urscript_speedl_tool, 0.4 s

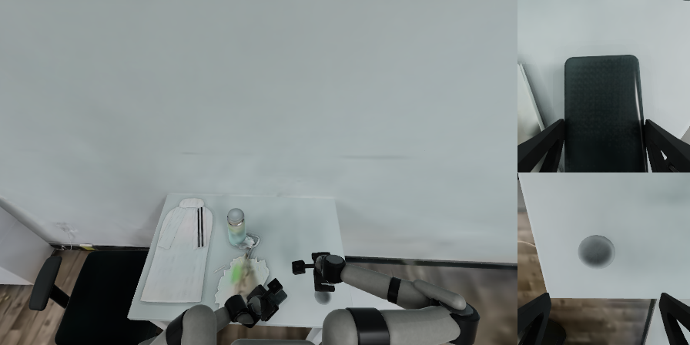R 203 1016 365, 1 100 0, 4 0 100, 89. L 18 1125 318, 46 81 36, 60 1 -80, 64. Camera 1180, -2 75 66, 100 3 0

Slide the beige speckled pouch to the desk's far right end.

speedl(in_tool([0.050, -0.010, 0.012, 0.03, 0.06, -0.05]), a=5) # right
rq_move(3) # right
speedl(in_tool([-0.052, -0.232, -0.093, -0.03, 0.01, 0.03]), a=5) # left
rq_move(190) # left
